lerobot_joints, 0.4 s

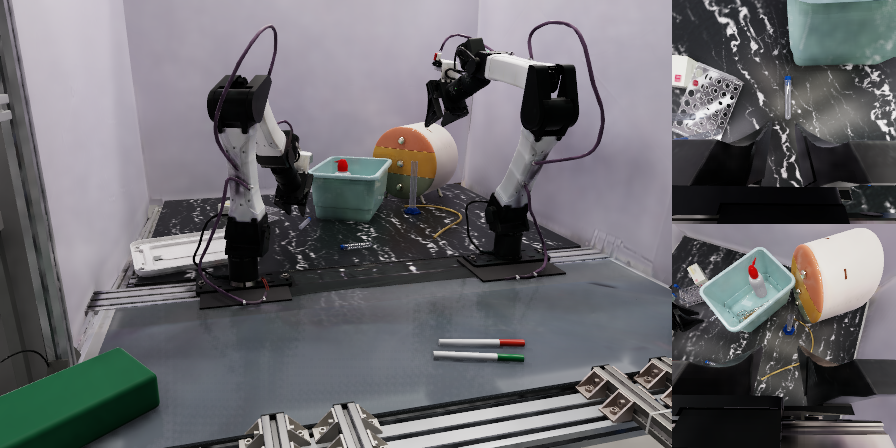R joints 3 64 72 -38 -16 -7, 323 -246 300, 82 31 -49, 35 -94 -1, 58. L joints -24 84 38 4 2 4, 333 150 64, 69 -34 -64, -47 -88 -4, 37. Camera -997 335 456, 93 -21 -31, -22 -98 0
{"right_j1.pos": 2.6, "right_j2.pos": 63.9, "right_j3.pos": 71.5, "right_j4.pos": -38.4, "right_j5.pos": -16.5, "right_j6.pos": -7.1, "right_grip.pos": 65, "left_j1.pos": -23.6, "left_j2.pos": 83.8, "left_j3.pos": 38.4, "left_j4.pos": 4.0, "left_j5.pos": 1.8, "left_j6.pos": 4.2, "left_grip.pos": 41}

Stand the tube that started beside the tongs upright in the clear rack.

{"right_j1.pos": 2.6, "right_j2.pos": 63.9, "right_j3.pos": 71.5, "right_j4.pos": -38.4, "right_j5.pos": -16.5, "right_j6.pos": -7.1, "right_grip.pos": 65, "left_j1.pos": -23.8, "left_j2.pos": 83.2, "left_j3.pos": 38.5, "left_j4.pos": 7.2, "left_j5.pos": 3.6, "left_j6.pos": 3.3, "left_grip.pos": 42}
